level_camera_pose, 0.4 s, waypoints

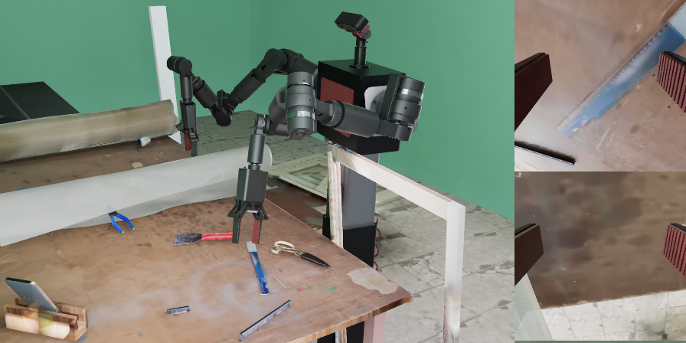R -267 734 2218, 3 100 3, -36 -1 93, 86. L -35 785 1536, -11 92 -36, 66 34 67, 79. Camera 842, 0 34 94, 100 0 0
R433684805503600503464499593086 L491696634489592464566534567079

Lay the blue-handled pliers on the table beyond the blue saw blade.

R434684804503600503464499593086 L455691643446579471567561542080
